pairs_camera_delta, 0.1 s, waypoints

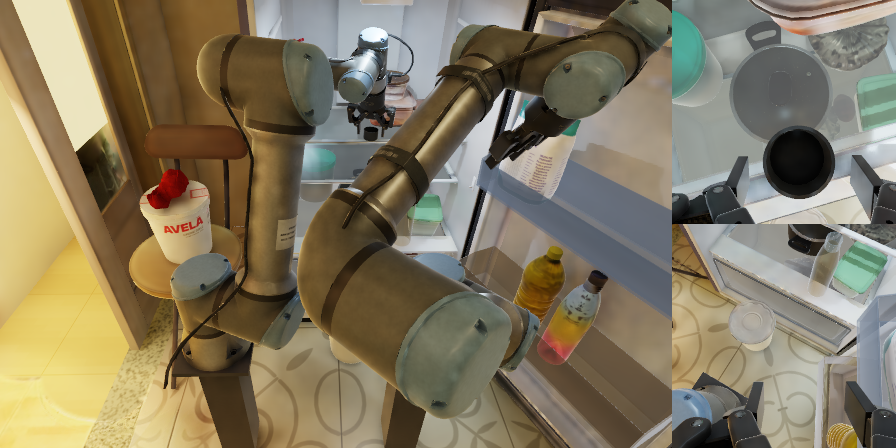R 325 -127 776, -24 43 87, 86 -33 40, 56. L 108 -284 1232, 5 55 83, 97 16 -17, 70. Camera 878, 2 -80 -60

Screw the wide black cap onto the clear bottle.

R: position x=+0 y=+1 z=+0 rotation rx=+0.0 ry=+0.0 rz=+0.0 grip=-1 | L: position x=+1 y=+1 z=+4 rotation rx=-0.1 ry=+0.0 rz=-0.4 grip=-1
